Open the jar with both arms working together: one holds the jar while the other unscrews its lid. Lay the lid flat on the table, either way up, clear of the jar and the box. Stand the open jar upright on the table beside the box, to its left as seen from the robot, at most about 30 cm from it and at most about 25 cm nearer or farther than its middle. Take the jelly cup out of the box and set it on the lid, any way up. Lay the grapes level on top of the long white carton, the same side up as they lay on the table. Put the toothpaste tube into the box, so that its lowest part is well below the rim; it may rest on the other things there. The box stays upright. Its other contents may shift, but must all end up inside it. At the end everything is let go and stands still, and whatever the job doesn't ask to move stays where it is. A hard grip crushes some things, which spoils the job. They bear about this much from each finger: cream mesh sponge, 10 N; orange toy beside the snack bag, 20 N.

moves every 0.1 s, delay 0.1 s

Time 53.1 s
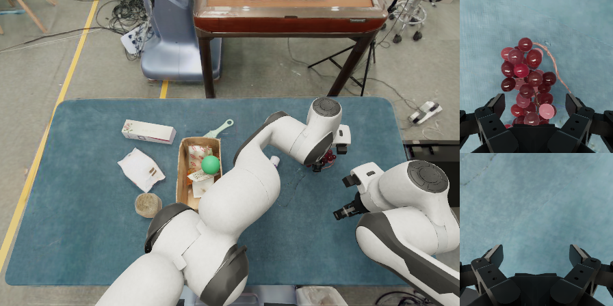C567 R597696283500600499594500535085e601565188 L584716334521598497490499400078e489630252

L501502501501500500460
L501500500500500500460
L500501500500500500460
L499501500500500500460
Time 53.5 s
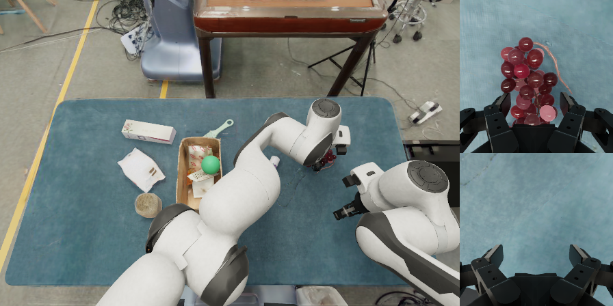C567 R597696283500600499594500535085e601565188 L584717334521598498490500400059e489631252

L500501501500500500460
L500501500500501501460
L500501500500501501460
L500501500500500500460
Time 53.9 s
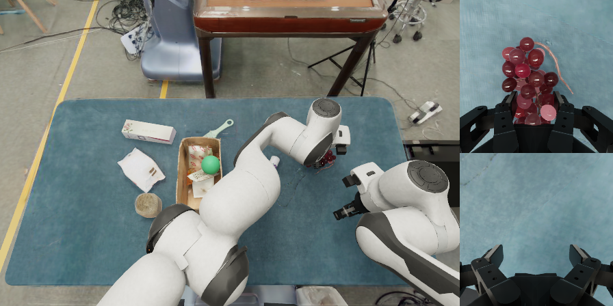C567 R597696283500600499594500535085e601565188 L584717334520598498490500401045e489632252

hold
hold
hold
hold
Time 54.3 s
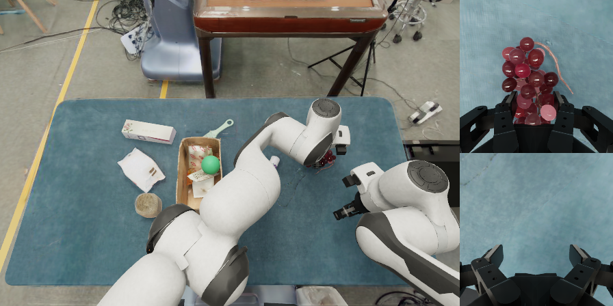C567 R597696283500600499594500535085e601565188 L584717334521598498490500401045e489630252

L499486500
L498473501500499500490
L487466507498492501490
L476471512497485503490
L469486516497483503490
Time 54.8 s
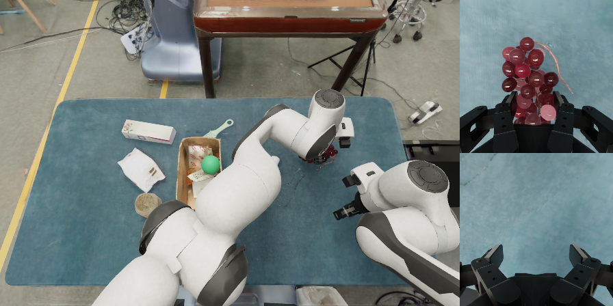C567 R597696283500600499594500535085e601565188 L581707336520598498498498400045e487624252

L472492514497483503490
L473492514497482502490
L472490515497482503490
L471489515497482503490
